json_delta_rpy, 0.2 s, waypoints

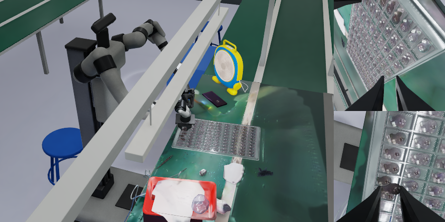R 379 99 59, -11 25 -96, 96 29 -3, 26. L 365 277 95, 52 -51 -69, -50 47 -73, 15. Camera 825 -1459 1285, -27 78 -56, 94 33 0

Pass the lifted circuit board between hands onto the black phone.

{"right": {"position": {"x": -3.4, "y": 22.4, "z": 1.3}, "rotation": {"roll": 6.6, "pitch": 2.6, "yaw": 4.6}, "grip": 0.22}, "left": {"position": {"x": -11.4, "y": -21.9, "z": 1.0}, "rotation": {"roll": -0.4, "pitch": -1.0, "yaw": -5.5}, "grip": 0.18}}
